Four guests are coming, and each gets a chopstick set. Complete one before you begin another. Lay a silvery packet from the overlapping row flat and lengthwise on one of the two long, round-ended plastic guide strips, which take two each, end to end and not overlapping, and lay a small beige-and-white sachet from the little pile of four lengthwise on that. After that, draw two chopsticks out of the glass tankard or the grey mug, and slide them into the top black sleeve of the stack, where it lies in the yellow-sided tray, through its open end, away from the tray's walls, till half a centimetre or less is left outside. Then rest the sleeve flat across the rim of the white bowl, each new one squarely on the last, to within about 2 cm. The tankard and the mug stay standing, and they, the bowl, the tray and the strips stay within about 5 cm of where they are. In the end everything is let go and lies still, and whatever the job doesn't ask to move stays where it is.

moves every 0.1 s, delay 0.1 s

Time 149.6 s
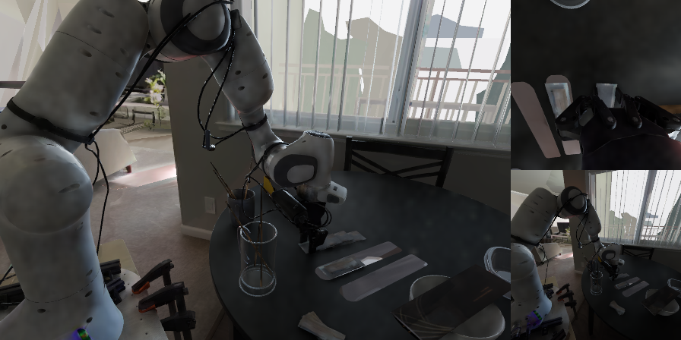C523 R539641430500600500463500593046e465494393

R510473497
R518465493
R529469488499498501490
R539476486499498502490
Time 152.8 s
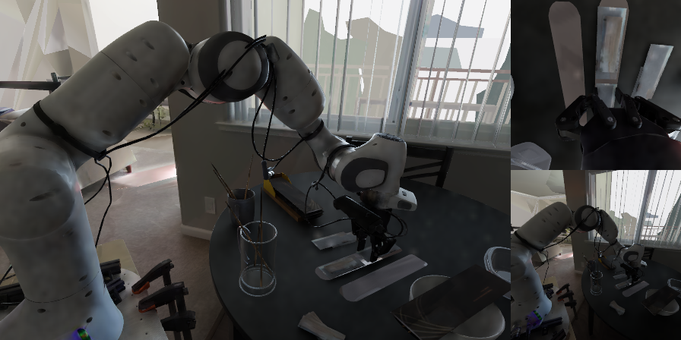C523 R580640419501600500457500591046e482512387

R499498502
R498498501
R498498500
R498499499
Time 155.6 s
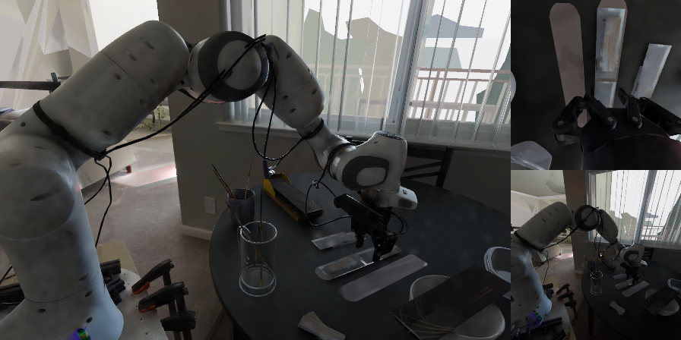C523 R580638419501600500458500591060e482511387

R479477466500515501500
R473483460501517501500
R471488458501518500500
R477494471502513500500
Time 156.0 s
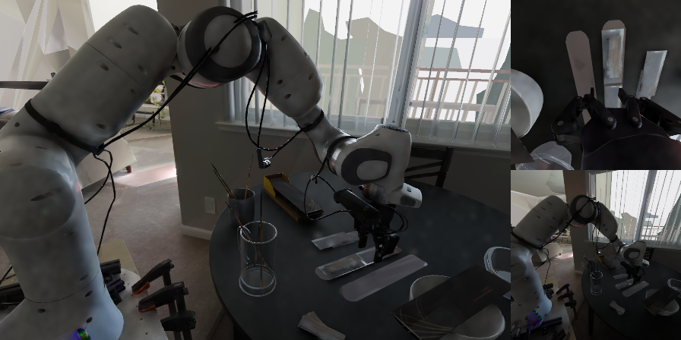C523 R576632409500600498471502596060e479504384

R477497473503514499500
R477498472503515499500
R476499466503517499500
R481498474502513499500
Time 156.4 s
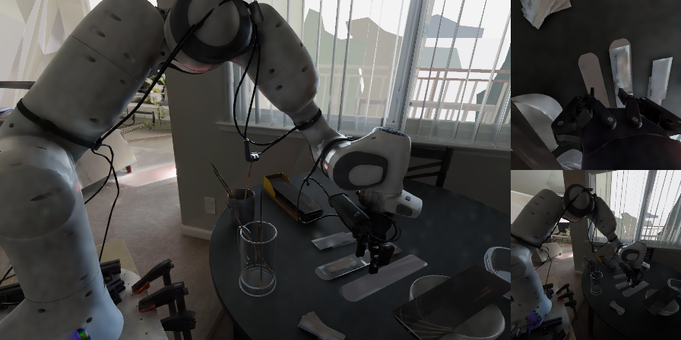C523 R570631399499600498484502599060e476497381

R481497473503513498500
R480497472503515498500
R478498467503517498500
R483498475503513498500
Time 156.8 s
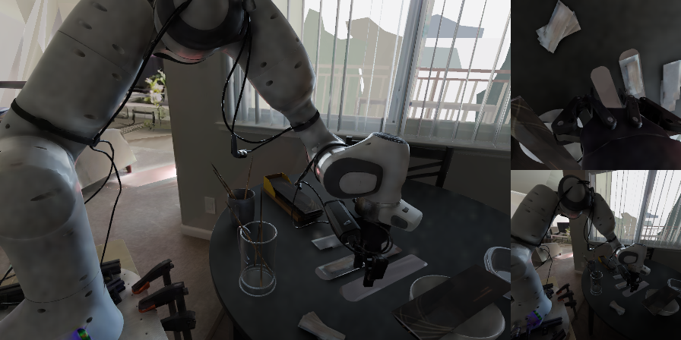C523 R564632388499600498498502600060e473493379

R482498474503513498500
R481497472503515498500
R478497467503517498500
R484497474502513498500
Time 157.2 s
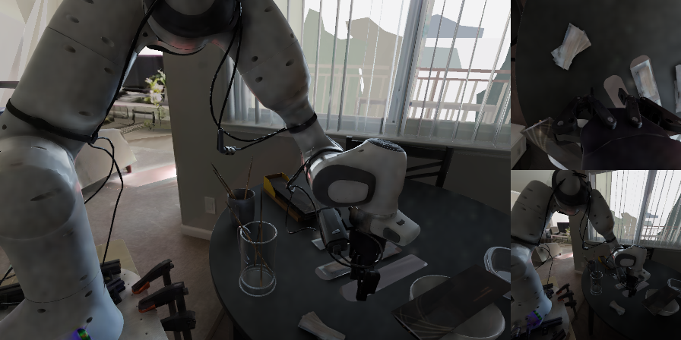C523 R558632379498600498511503599060e471489377

R482495474502514498500
R480494474503515497500
R476493470503517497500
R482493477503513497500
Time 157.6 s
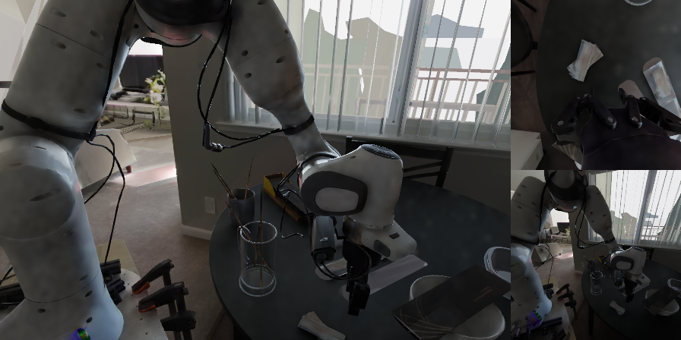C523 R552632369498600498524503597060e469486374

R477489481502514498500
R474487486502514497500
R472485489502515497500
R474486492502513497500
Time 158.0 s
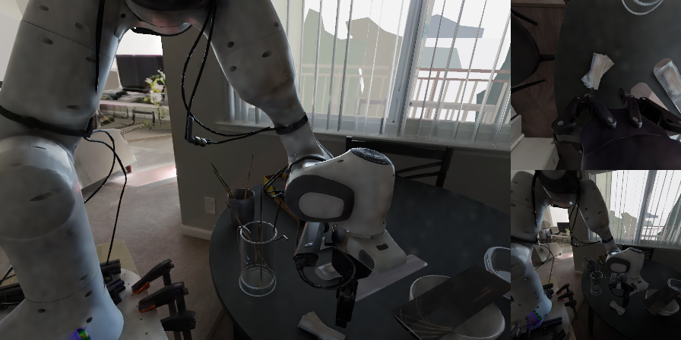C523 R544631362498600498537503593060e465482371

R479493497502512497500
R485500500502510497500
R490505501502509497500
R494507501501508497500
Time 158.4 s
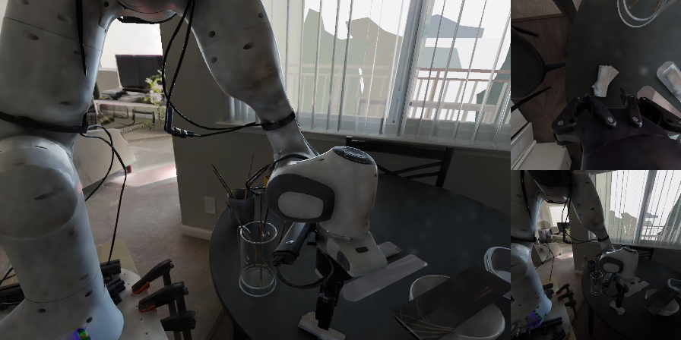C523 R536629360498600499547502588060e461478369

R498507501501507497500
R502504503501505497500
R505505503501503497500
R508507503501502497500
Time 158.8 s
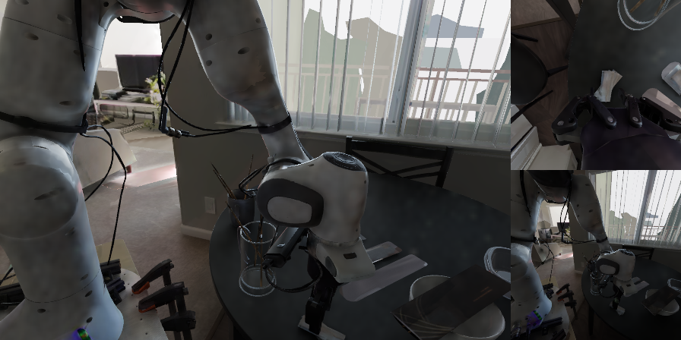C523 R532631359498600499551502586060e461478369

R509509503501502497500
R509510501500502497500
R510509499
R510508498
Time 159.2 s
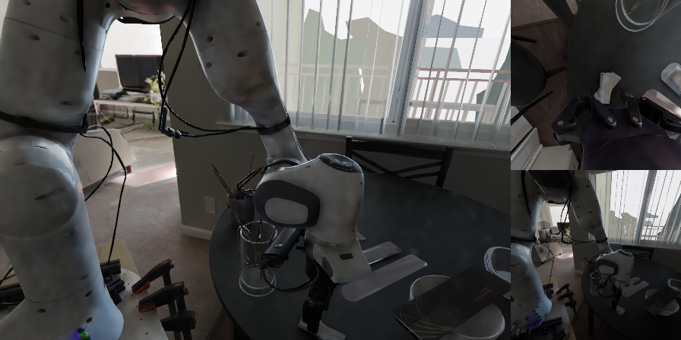C523 R532633360498600499552501585060e461478370

R510506499
R511504499
R511504500
R511503499
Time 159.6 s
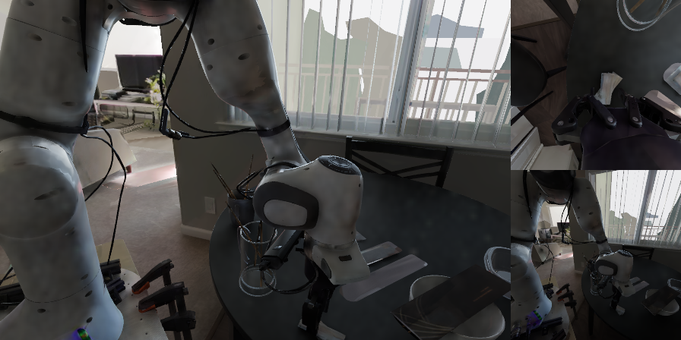C523 R532633360499600499552502585060e462479370

R510503499
R508503499
R506502499
R504501500
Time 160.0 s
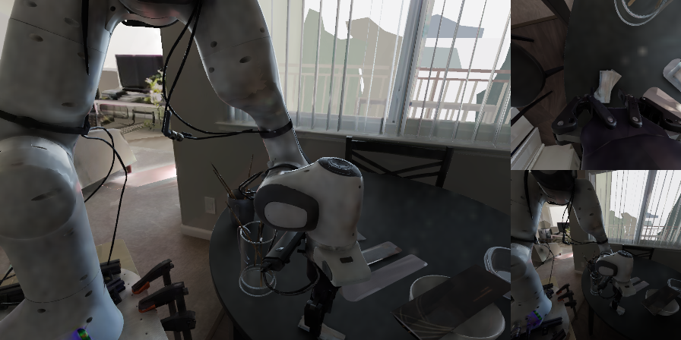C523 R534634360501600499554500584060e463479370

hold
hold
hold
hold
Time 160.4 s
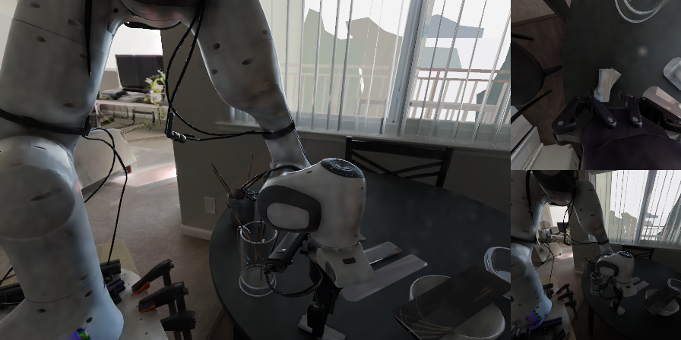C523 R535634360501600499553500585060e463480370

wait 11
R499504500501500501492
R499507501501500501492
R499510500501500501494
R499512499
R500514498
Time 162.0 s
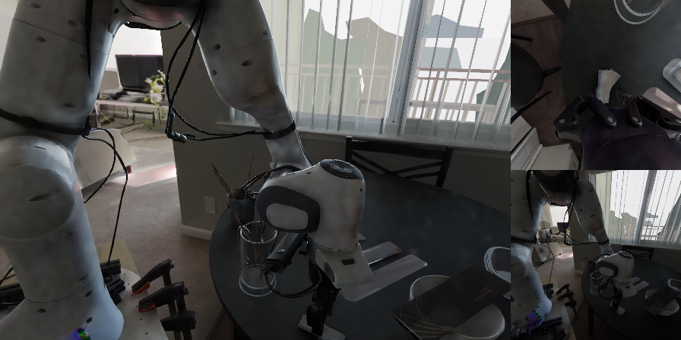C523 R534635360500600500553499585052e464480370

R502515498
R504515498
R506512497
R507509497
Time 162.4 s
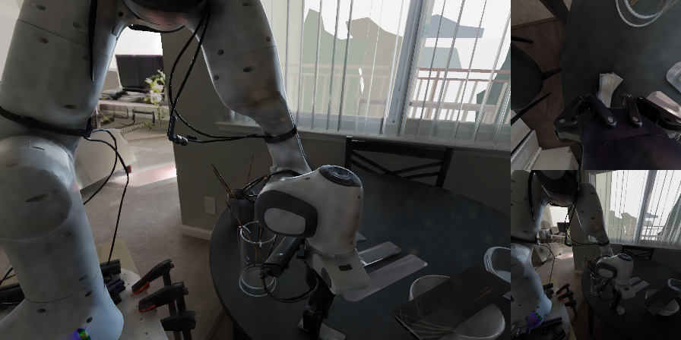C523 R533638361499600501553500585052e465481370

R508507497
R507505497
R507505497
R507505497
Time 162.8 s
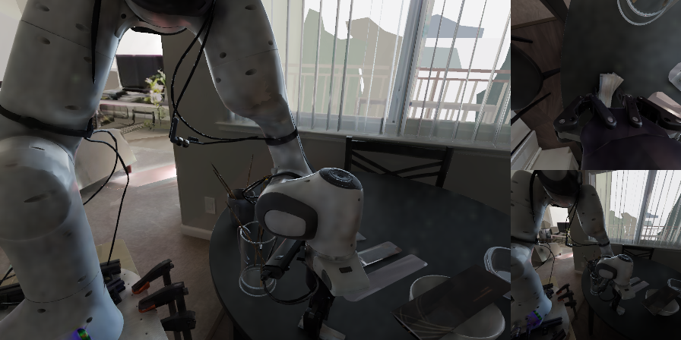C523 R533639361499600501553500585052e466482370

R506504497
R504504498
R502502499
hold
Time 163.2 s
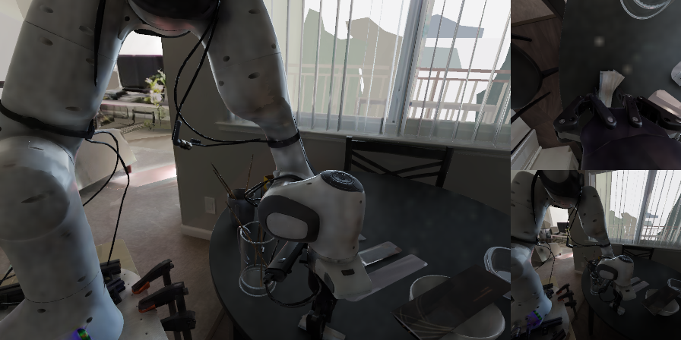C523 R534640360500600500553500585052e467483370

hold
hold
hold
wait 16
R498500500
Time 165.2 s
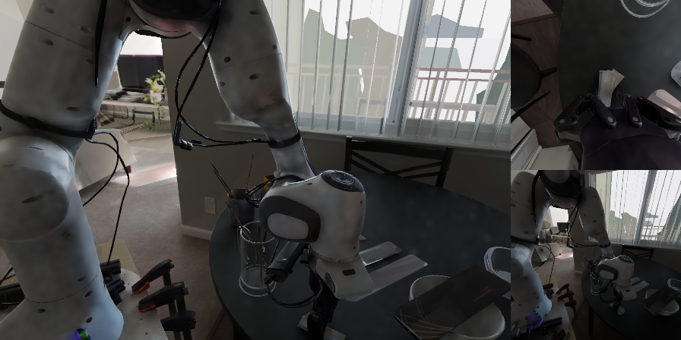C523 R535640360500600500553500585052e468483371

R498500500500500500464
R499500500500500500464
R499500500500500500467
R500500501500500500477
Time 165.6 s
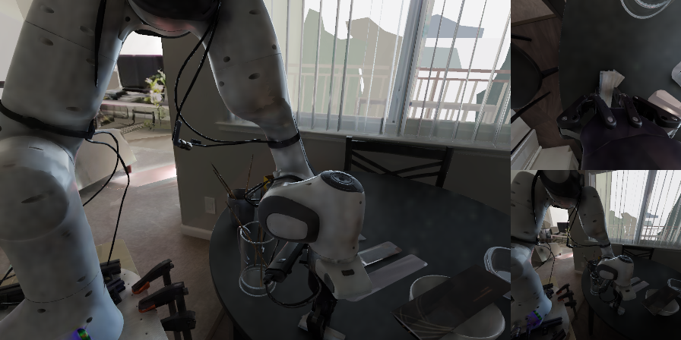C523 R534640360500600500553500585035e467483371

R500500500499500500486
R500501500499500500487
R500501500499500500487
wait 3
R501493499
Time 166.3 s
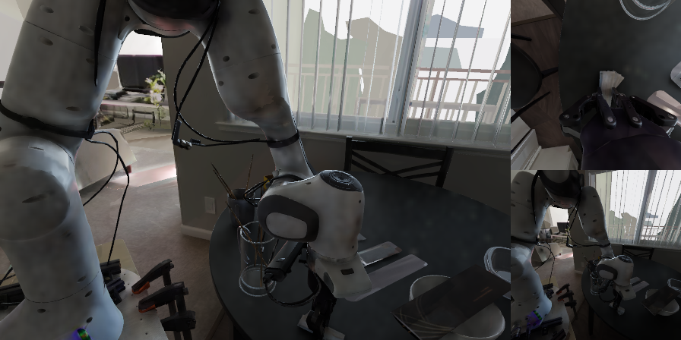C523 R534640360500600500553500585030e467483371

R501485499
R513478501500495500490
R524473504501489501490
R523478505501490501490
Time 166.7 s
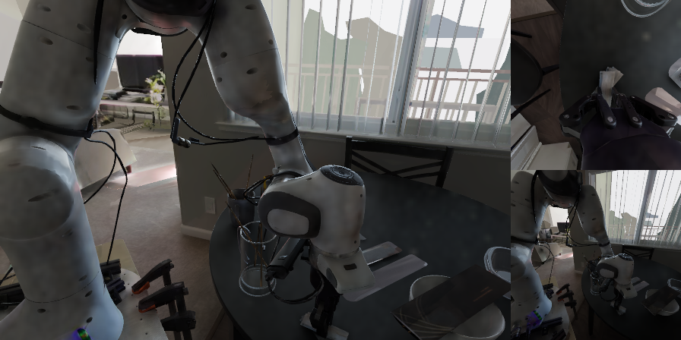C523 R536637360502600499551500586030e466482371

R530487511501488502490
R534497516501486502490
R540504521500483503490
R533509516500486503490
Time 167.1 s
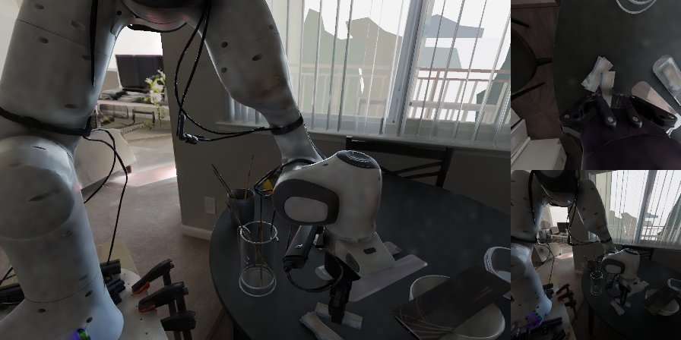C523 R544631363503600500541499591030e465481371

R533511520499486503490
R532510524499485503490
R535508531499483503490
R530507525500486503490
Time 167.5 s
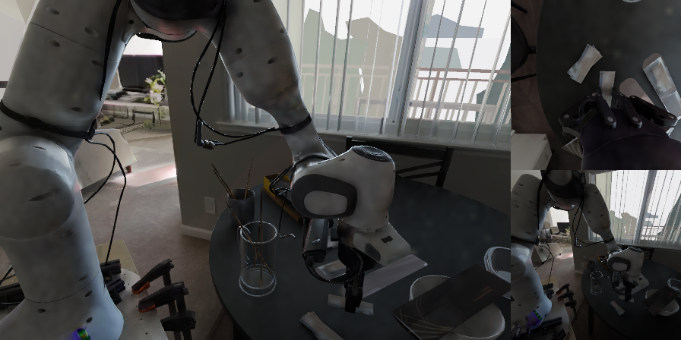C523 R553631371503600500529499596030e468485373

R530506527499486503490
R530505529499485503490
R532504534499484503490
R526504528499487503490
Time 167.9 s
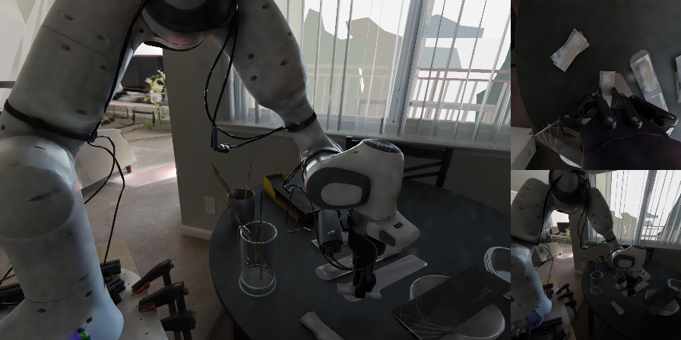C523 R560631380503600500516499599030e471488376

R527504529499486503490
R527504531499485503490
R530503535499483503490
R525505529499486502490
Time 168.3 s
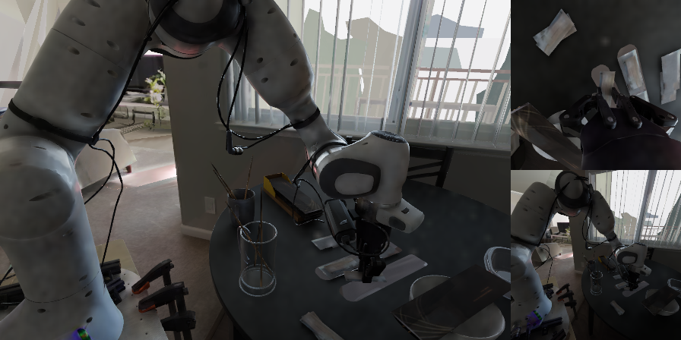C523 R566629390502600501504499600030e473492378

R526505530498486502490
R527506531498485502490
R530505535498483503490
R526506528498486503490
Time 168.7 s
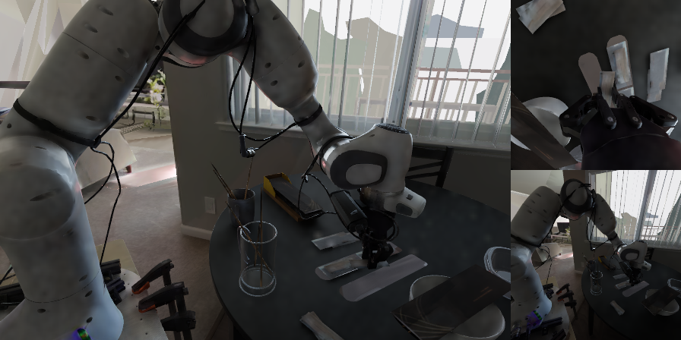C523 R573628400503600501491499600030e475496381

R527507529498486503490
R528509531498485502490
R531509536498484502490
R526509529498487502490
